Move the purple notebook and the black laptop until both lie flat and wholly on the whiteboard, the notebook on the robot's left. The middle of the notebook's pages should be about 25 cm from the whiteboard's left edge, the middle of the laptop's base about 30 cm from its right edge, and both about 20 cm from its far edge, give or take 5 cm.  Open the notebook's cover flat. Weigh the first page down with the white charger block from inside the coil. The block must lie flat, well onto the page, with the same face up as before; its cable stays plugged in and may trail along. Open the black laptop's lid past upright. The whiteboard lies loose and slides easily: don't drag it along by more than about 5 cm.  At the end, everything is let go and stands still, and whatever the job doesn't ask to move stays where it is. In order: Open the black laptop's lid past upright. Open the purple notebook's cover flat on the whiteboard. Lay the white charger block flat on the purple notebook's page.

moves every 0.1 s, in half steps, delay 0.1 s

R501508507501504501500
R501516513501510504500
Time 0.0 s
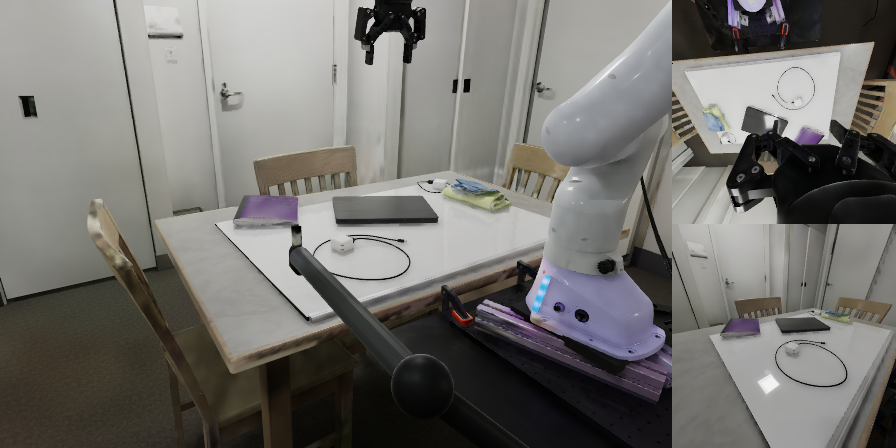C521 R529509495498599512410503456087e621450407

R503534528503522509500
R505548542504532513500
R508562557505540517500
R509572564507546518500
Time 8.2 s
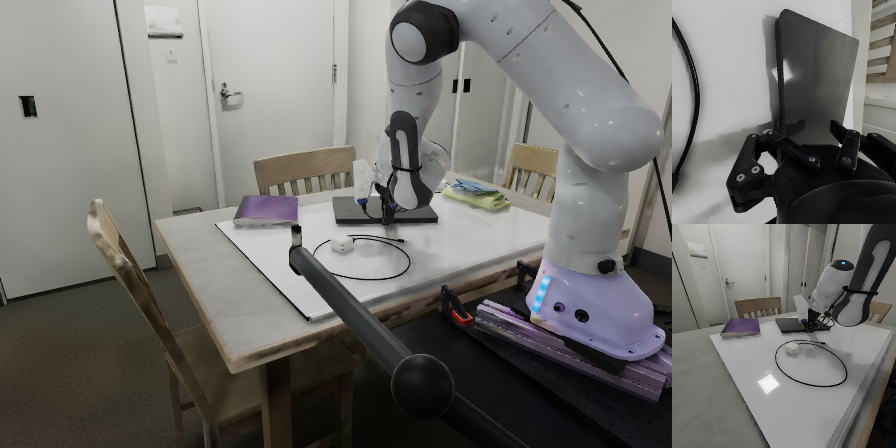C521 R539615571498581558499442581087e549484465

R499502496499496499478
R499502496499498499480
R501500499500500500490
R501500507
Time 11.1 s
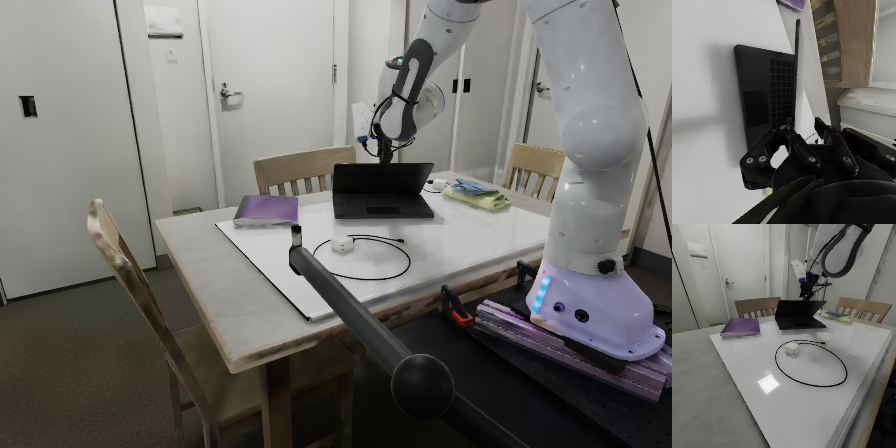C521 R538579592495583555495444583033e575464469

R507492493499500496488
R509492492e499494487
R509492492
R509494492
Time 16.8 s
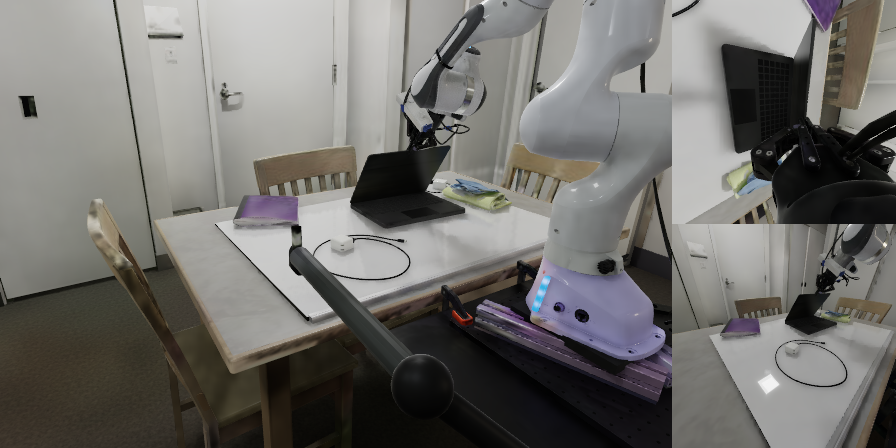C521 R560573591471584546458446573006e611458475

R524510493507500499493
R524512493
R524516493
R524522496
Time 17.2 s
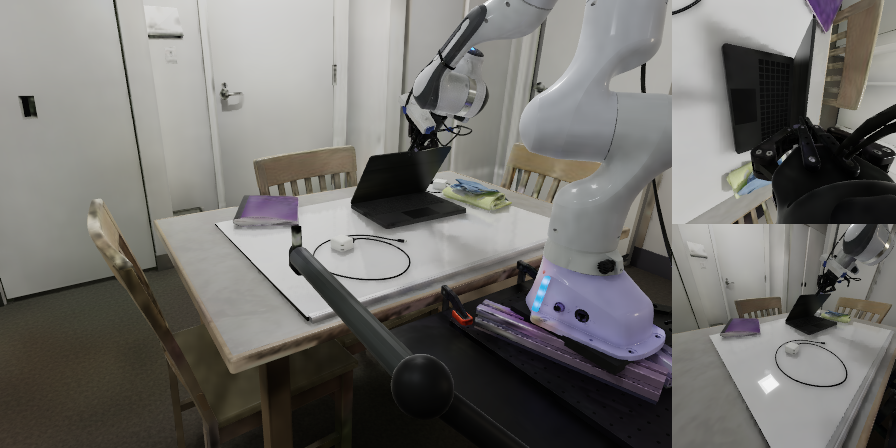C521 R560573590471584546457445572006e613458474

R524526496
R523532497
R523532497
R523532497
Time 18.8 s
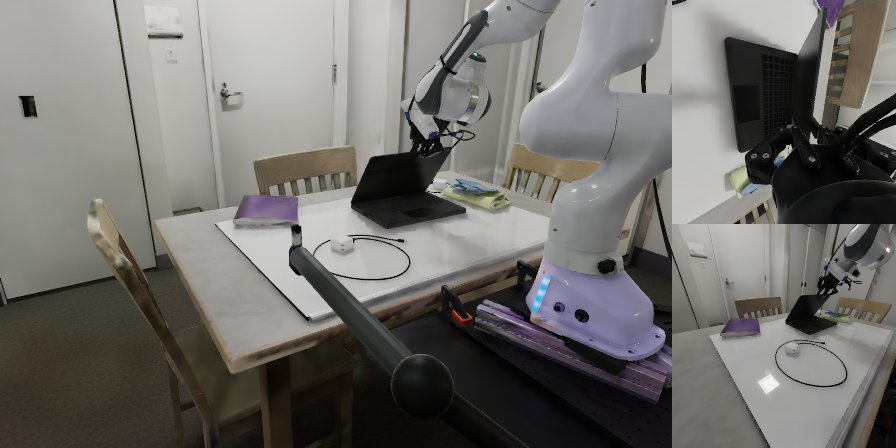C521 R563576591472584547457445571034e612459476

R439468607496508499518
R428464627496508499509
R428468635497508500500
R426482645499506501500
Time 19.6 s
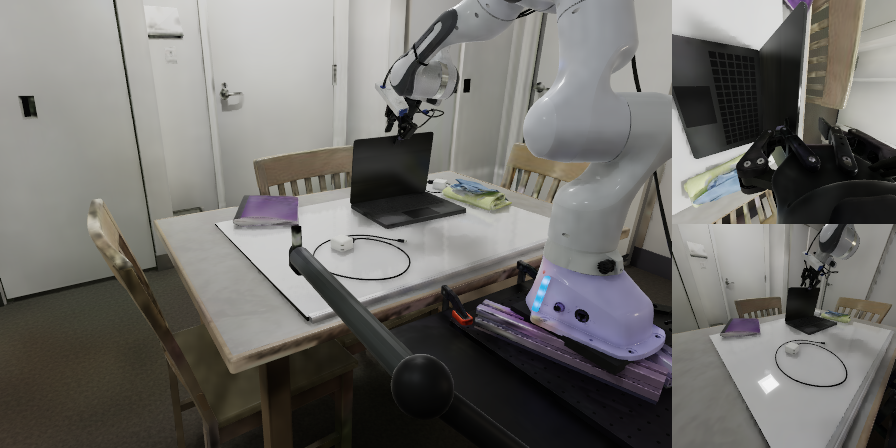C521 R547567618474585545457448574059e601469488

R449528608501506499510
R465526579
R478522555
R490518538
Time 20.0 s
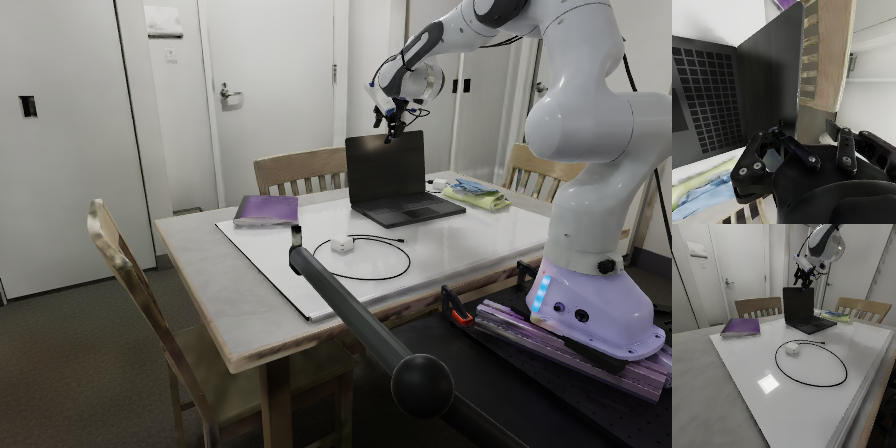C521 R540568630473585545458448574074e597479496

R497516525
R498510518
R501506513
R503500506
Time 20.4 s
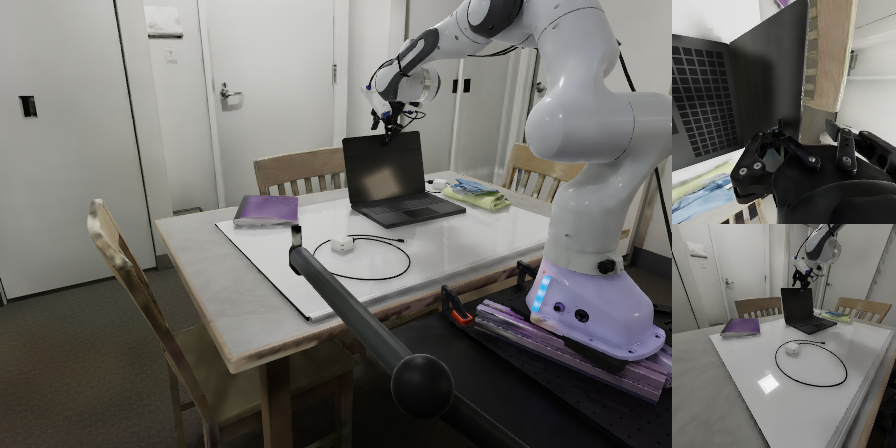C521 R539571633475585546459448575074e595483499

R504496501
R504496499
R506494497
R501496496
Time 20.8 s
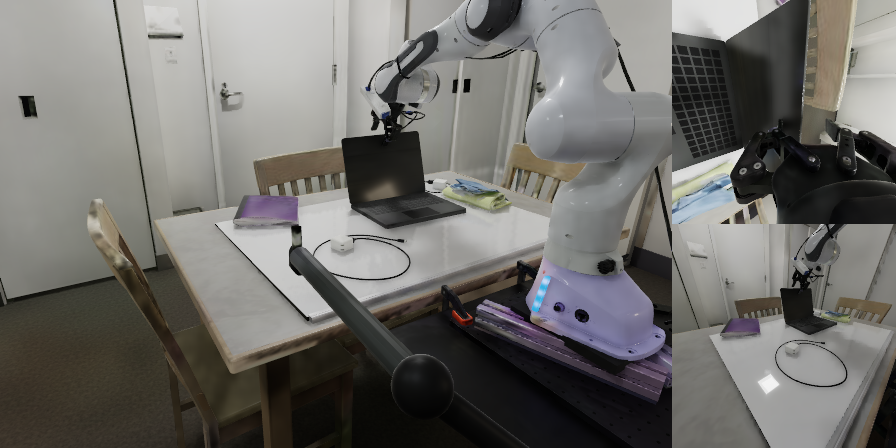C521 R539571635476585546459448575074e595484499

R500496494
R500496494
R500496494
R500496494
R500496494
R500496494
R500498494
R500498494
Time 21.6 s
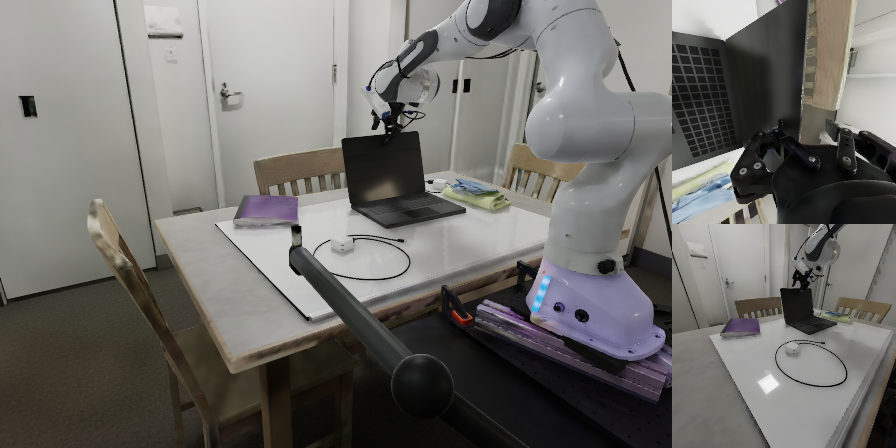C521 R539570635476585547459447575074e595484499

R500500494
R500502494
R500502494
R501502493
R501502496
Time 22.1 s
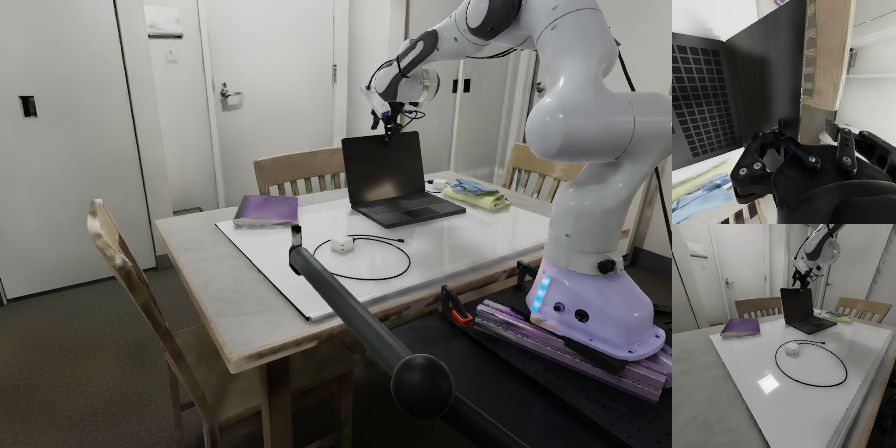C521 R539570634475585546459447575074e595484499

hold
hold
hold
hold
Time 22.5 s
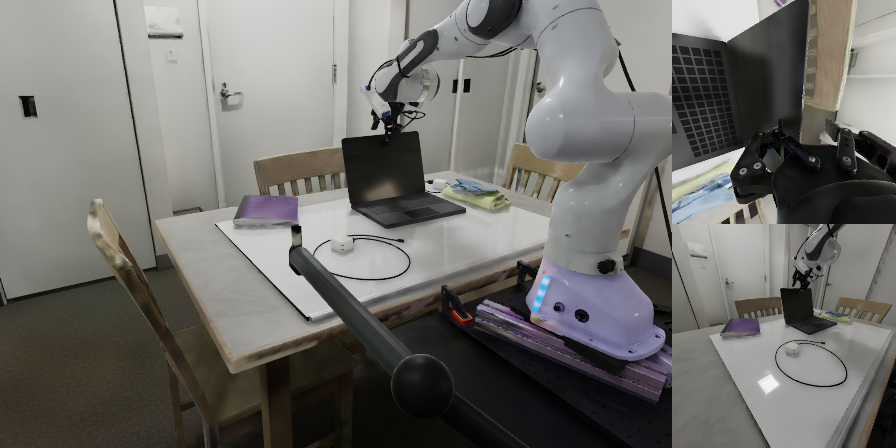C521 R539570634476585546459448575074e595484499

R510484485501500501513
R517466469501500501513
R506460441497490503511
R490460418493482504500
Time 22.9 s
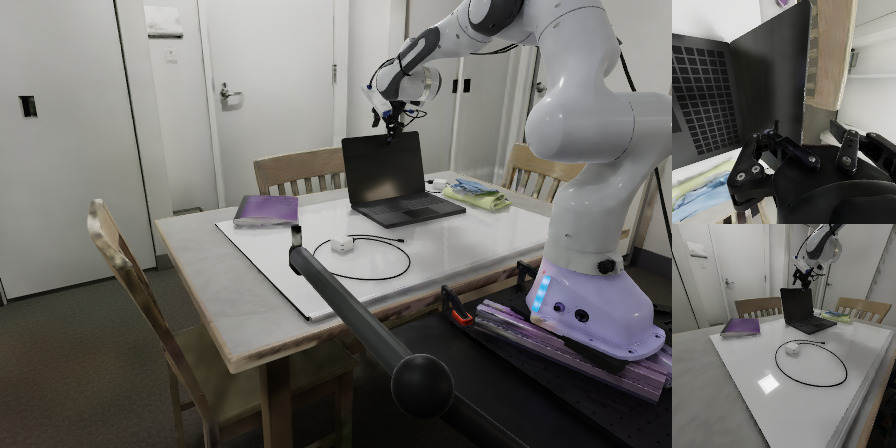C521 R540569632475586546459448575086e596481497

R464474395487468504500
R449490379482460504500
R439500372479454504500
R436504372479452504500
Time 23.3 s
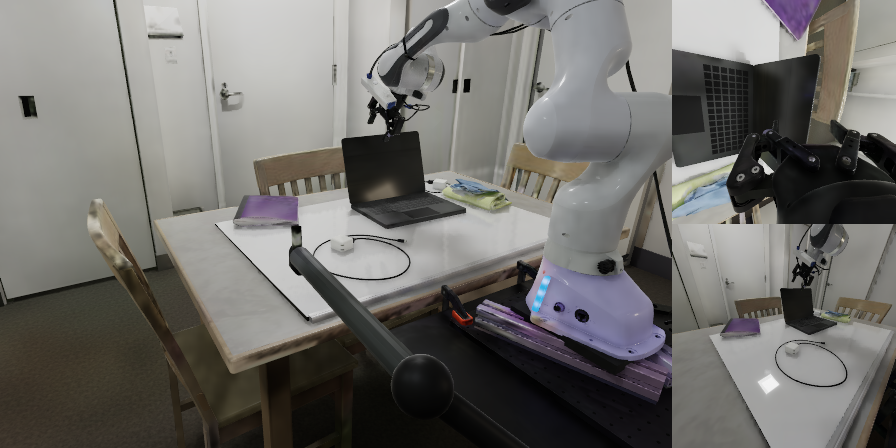C521 R534565618468588535449453571087e600474492

R436504375479452504500
R438502379480452505500
R435506388480452505500
R432510396480452505500
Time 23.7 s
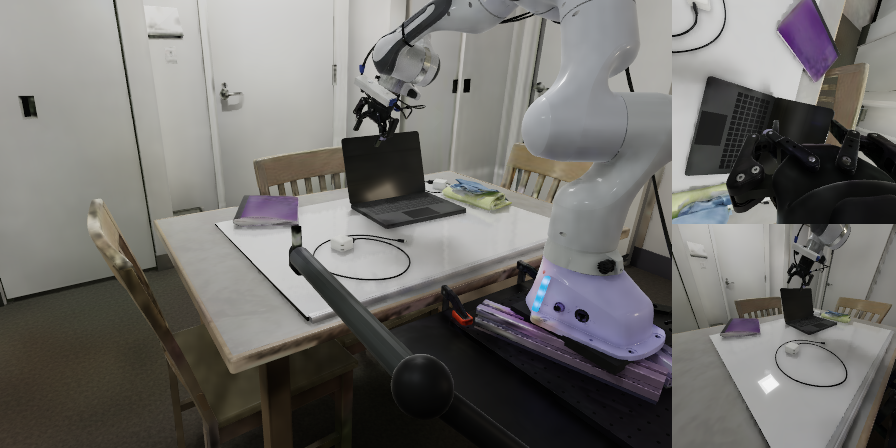C521 R524566597461591515432460562087e603470489

R422524409490456513500
R410534417500460520500
R399556431511466526500
R390572445519470531500
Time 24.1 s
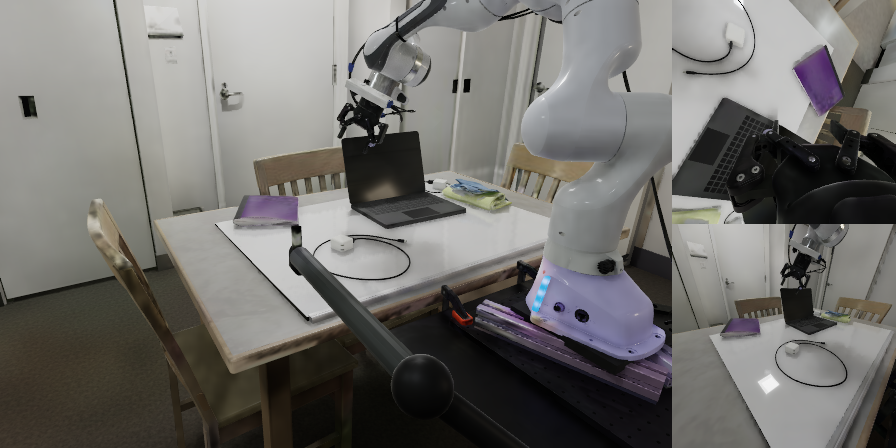C521 R511569580456590499420461546087e602469488

R383584458524474536500
R382590465525476537500
R381590473526478538500
R381590479526478538500
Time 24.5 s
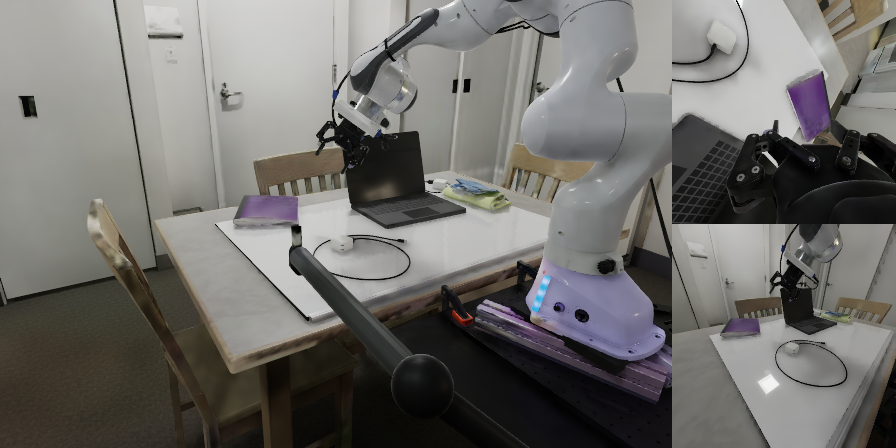C521 R492583567442582500421444525087e602476494

R393584488525480537500
R405580498524482536500
R424580510519488531500
R435580525517492526500
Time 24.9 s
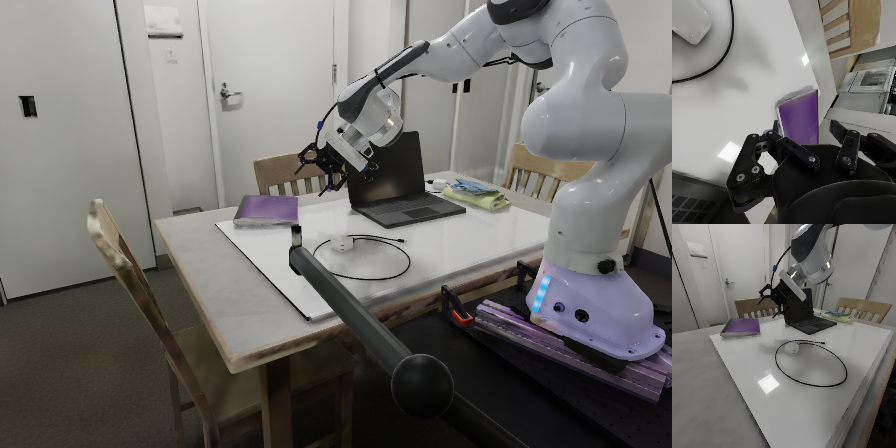C521 R479593560432574499427433510087e602488502

R447574538514496523500e491620548
R457570545513498521500
R467550546510502516500
R477532545506504511500
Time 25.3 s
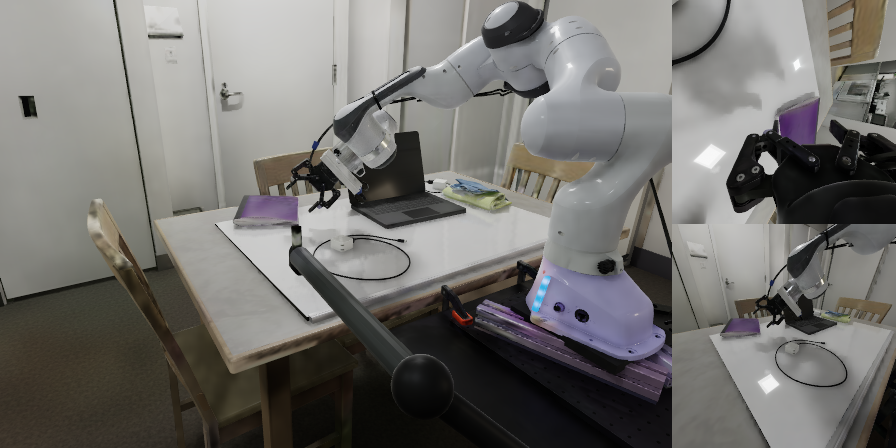C521 R473604559426567498433426501087e602501509

R484518544504506507500
R487510541504508504500
R490508538504508504500
R491510534503508503500
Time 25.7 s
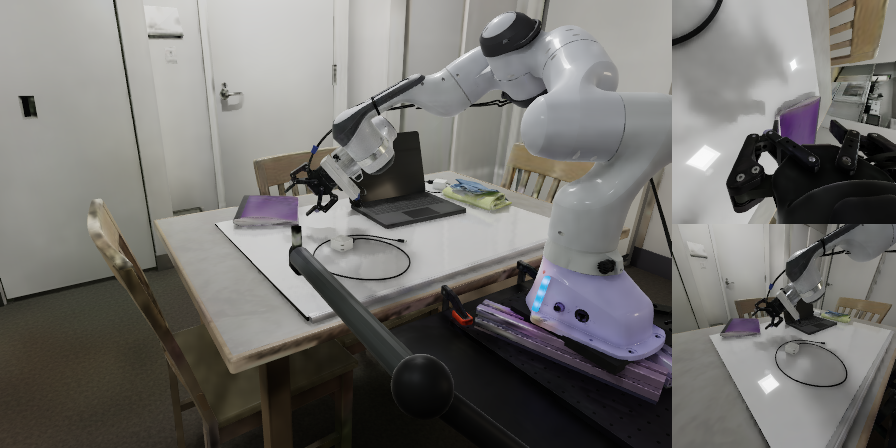C521 R472605560425566498434425500087e602505510

R493512530503506503500
R493512521
R496510513
R497506506
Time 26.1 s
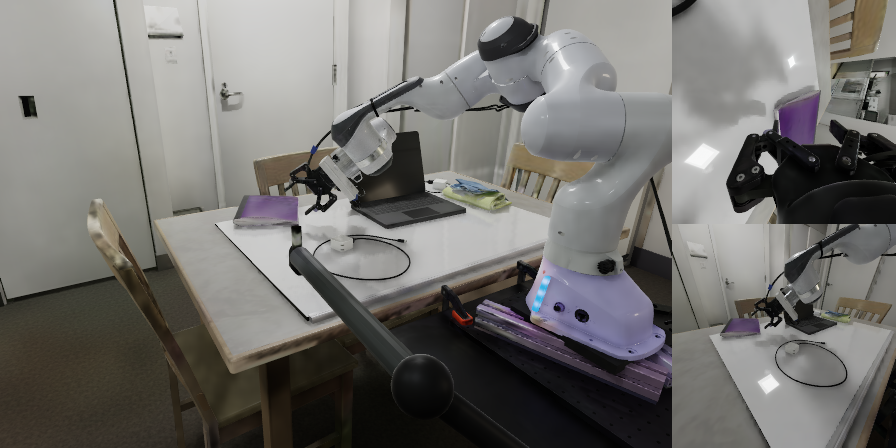C521 R471606564423564501436423501087e601508510

hold
hold
R504498499
R507500499
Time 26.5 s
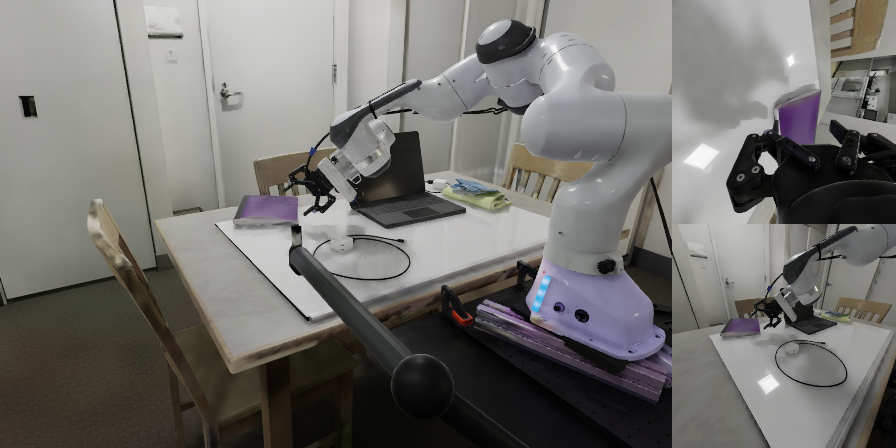C521 R470607564423564501436423501087e601509511

R507500499
R506498497
R506498497
R503496497
R503496497
R504498496
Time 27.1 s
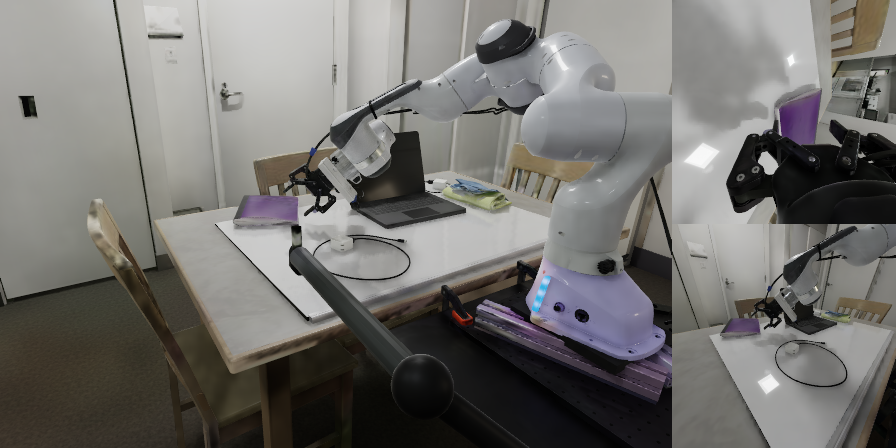C521 R470607564423564501436423501087e601509511

R503498494
R503500494
R501502493
R501502493
R503502494
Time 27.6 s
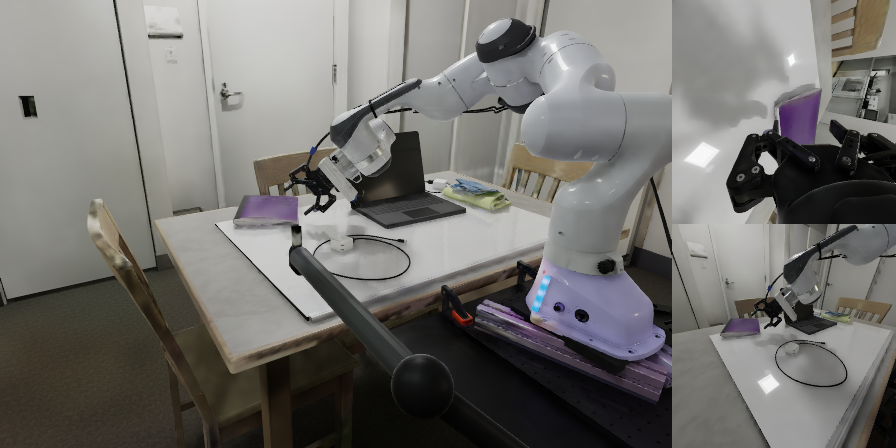C521 R470606564424564502436424501087e601508510

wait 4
R496502499
R493508496
R492510494
R489514494499502501500
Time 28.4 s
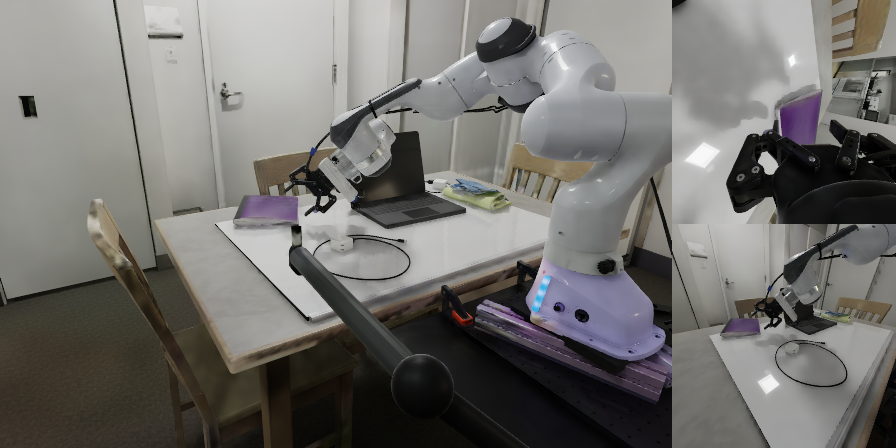C521 R471607564424565501435424501087e601508510

R487516496
R487516498
R487518501
R489518503
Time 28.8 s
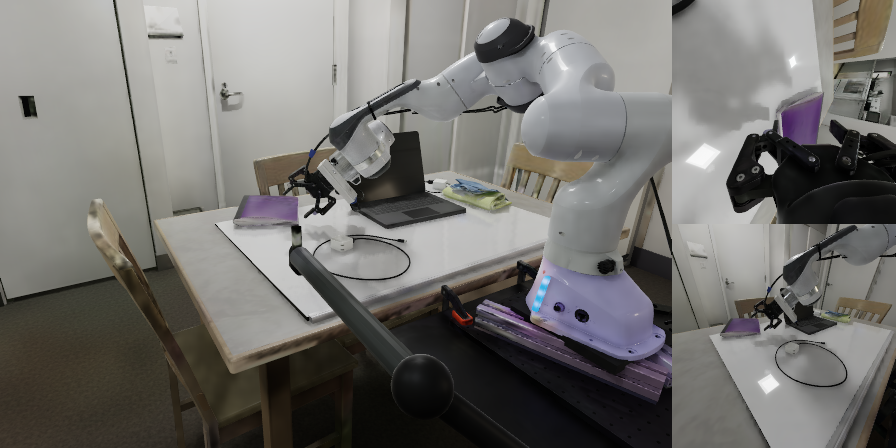C521 R470608562424565500435424501087e600508510

R487520504
R487522507500506503500
R487524507500506503500
R486524508500504503500
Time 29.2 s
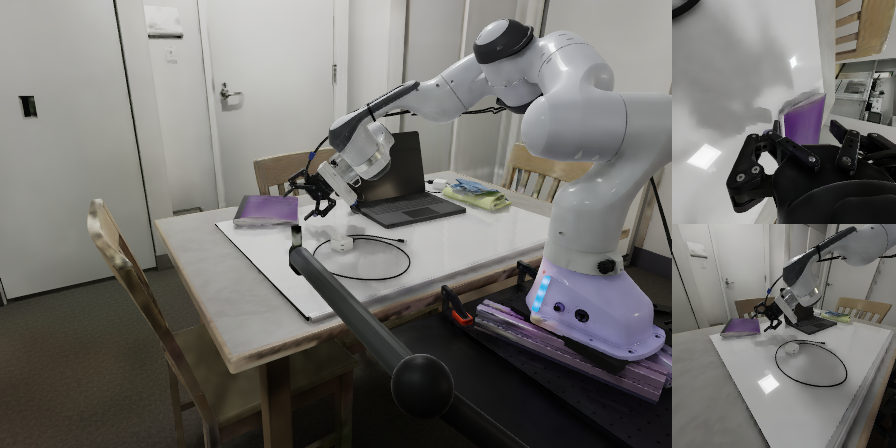C521 R470610562425566500434425501087e599509510

R486522508501504504500
R486522511501504504500
R486522514501504504500
R486524514501504504500
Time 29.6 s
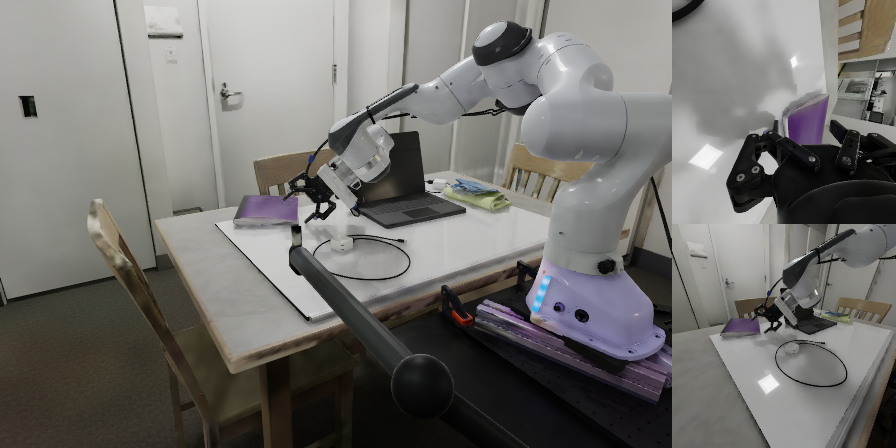C521 R471612561425566500434425502087e599510511

R483524514503504506500
R483524514503504506500
R500500500500500500500
hold
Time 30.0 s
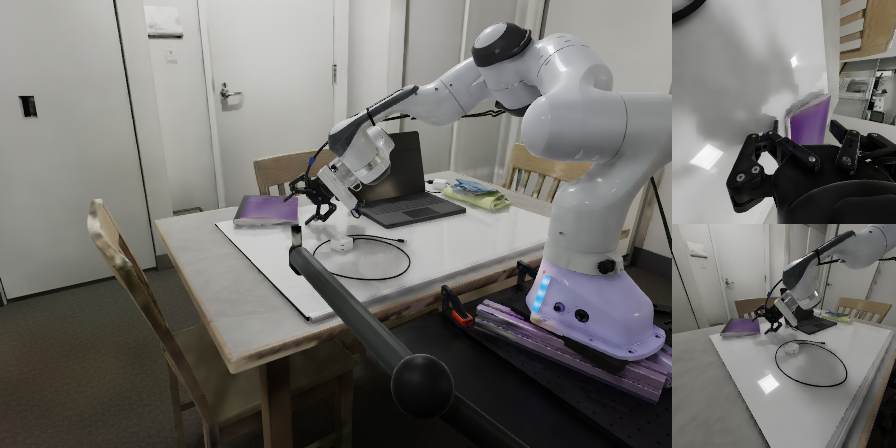C521 R471613561425566500434425502087e599510511

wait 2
R494500500
R487498501
R483498503500500503500
R477496505
R473496507
R469496511501502504500
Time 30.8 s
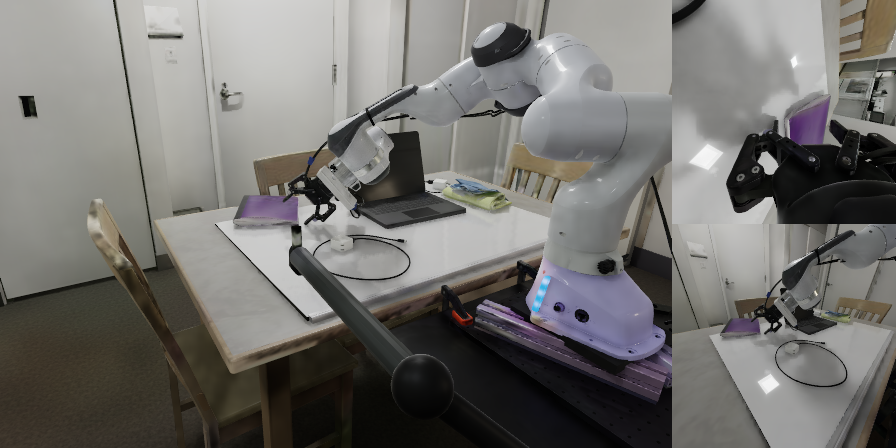C521 R470612560425566500434425502087e599510511

R467496515
R466496517501504504500
R467498518500504506500
R466500519500506506500
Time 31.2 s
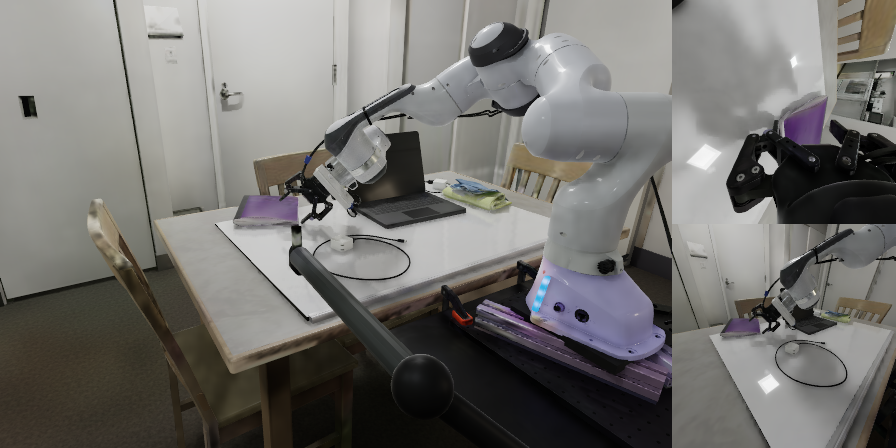C521 R468611560425566500434425501087e597510510

R470504518500504506500
R474506517500504506500
R479508515499504504460
R481510515499504504460
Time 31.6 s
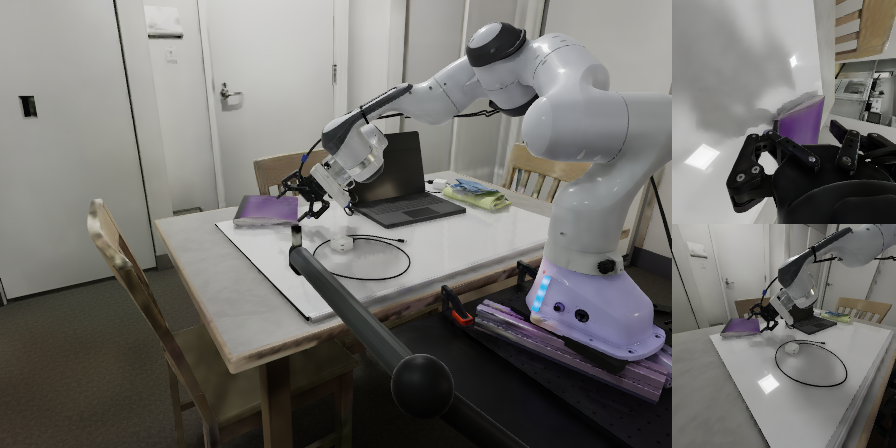C521 R466610561425566501434425500086e596510510

R480510517499504504460
R479510515499504504460
R472502514499504504465
R465494512500504503475
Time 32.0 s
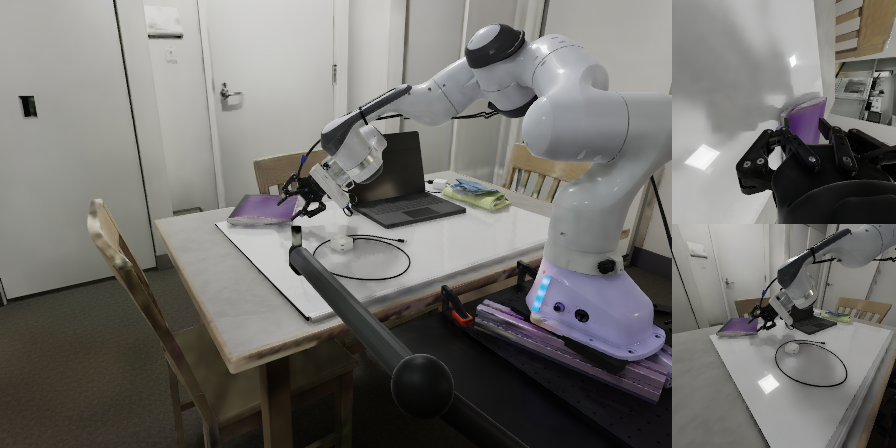C521 R465611561424565501435424501051e595511510

R462484512500504503484
R459478512500502503494
R460466514
R460456514
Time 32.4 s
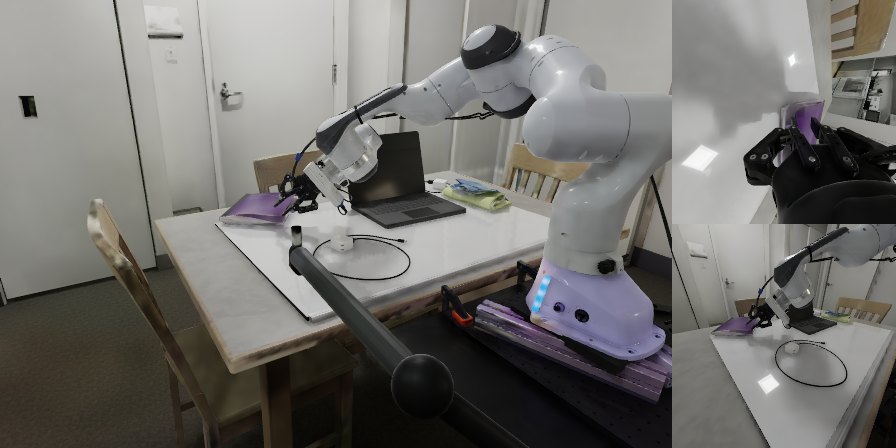C521 R461609561424565502435424501030e592511509

R459440512
R455426511
R459432512504510490500
R464442515510518482500
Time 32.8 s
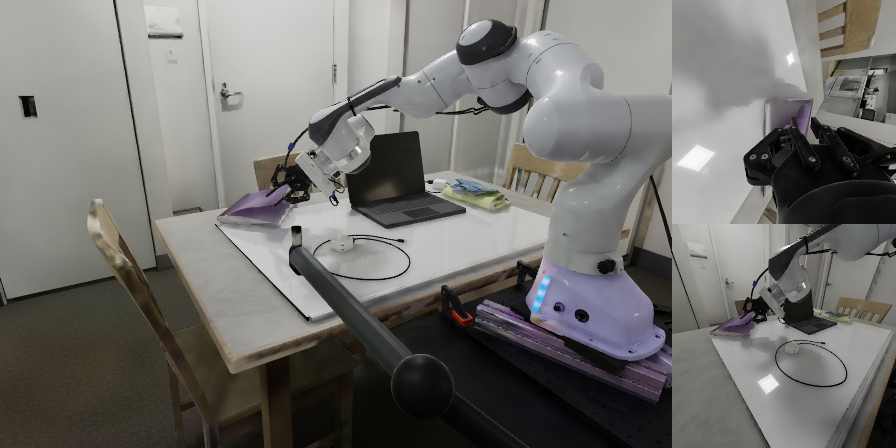C521 R454599563423564503436423502030e586506506

R464452515516526473500
R463450517522532471500
R460446517524534468500
R460444517526536469500
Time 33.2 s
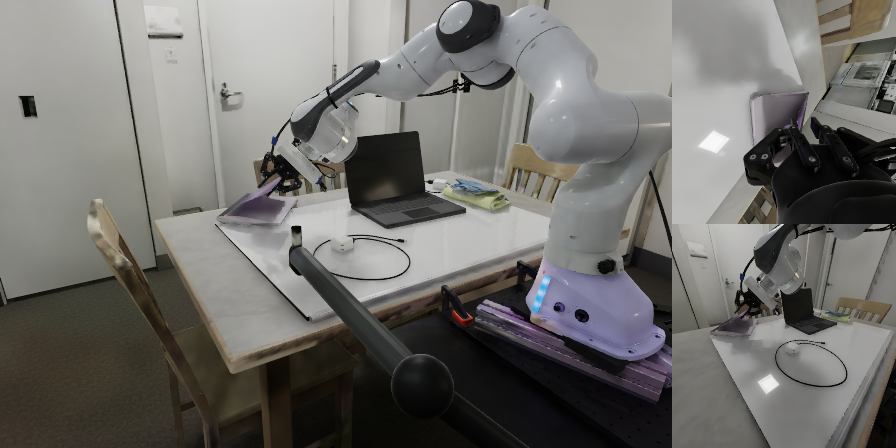C521 R450594564433572515427432505030e573497497

R460448517526536469500
R460460514524534471500
R460480511520532469500
R462496512520530469500
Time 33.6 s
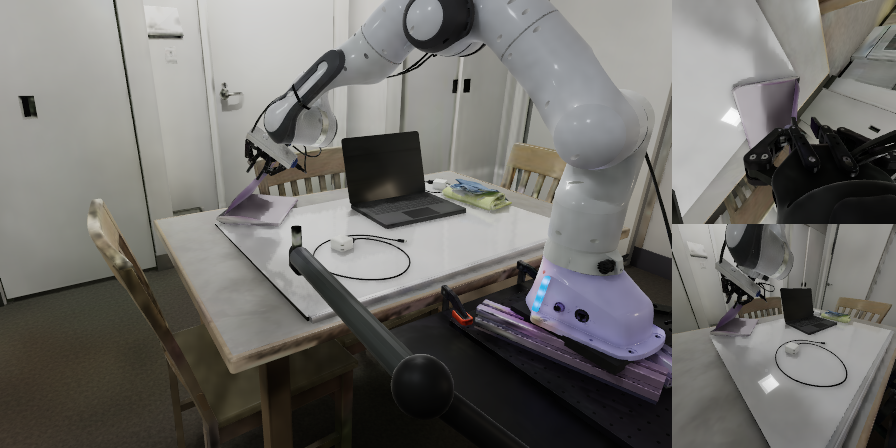C521 R442581566451578538419443512030e553489474

R469514514516522473500
R474530517514516478500
R486548520510508482500
R497556523506504486500
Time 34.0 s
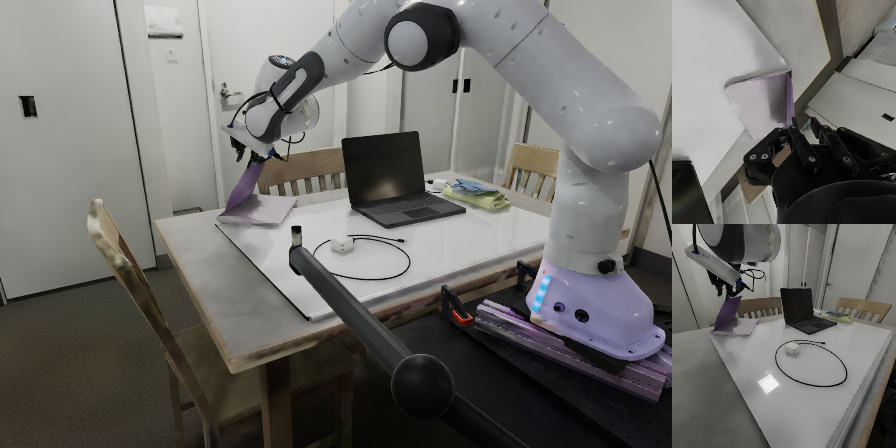C521 R437575565462579548416449518030e544491462

R503556520503502489500
R507554516502500490500
R507552510500498489500
R504550504500498489500
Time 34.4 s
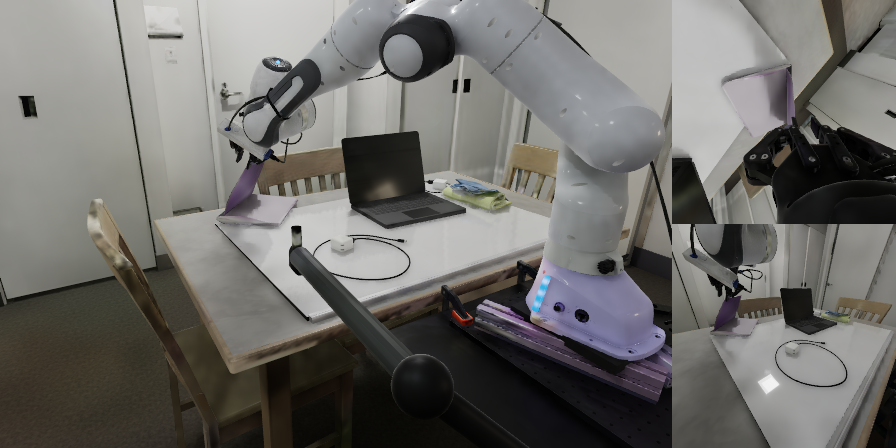C521 R437576567464579550416450518030e542493461

R501544504500498492500
R500530506
R500516506
R500502506
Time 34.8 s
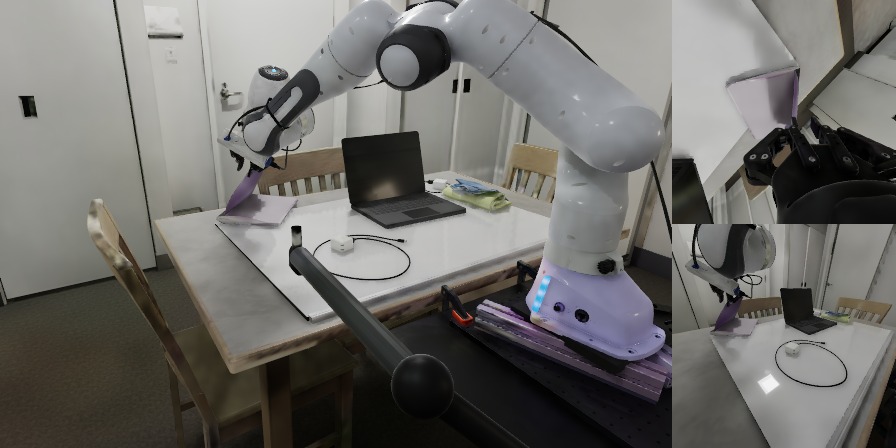C521 R437583567467580550413453517030e541496462

R500494503
R499492499
R500496494
R501498493
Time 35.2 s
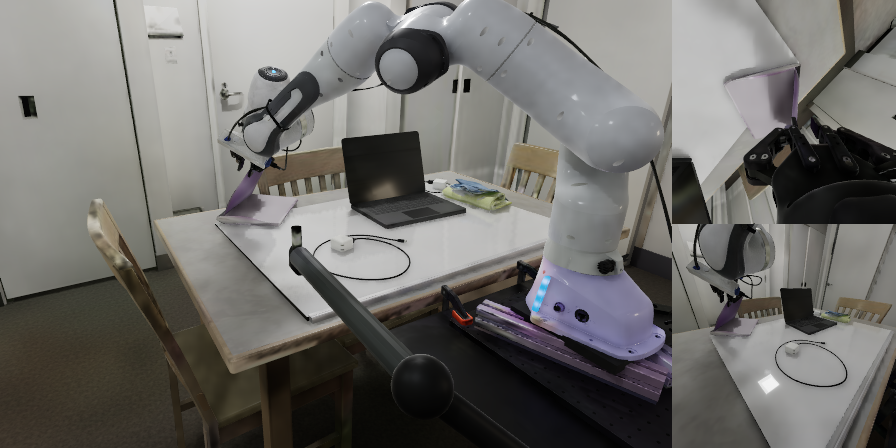C521 R437582569467580550413453517030e541497463

R501500493
R503500494
R503500494
R504498496
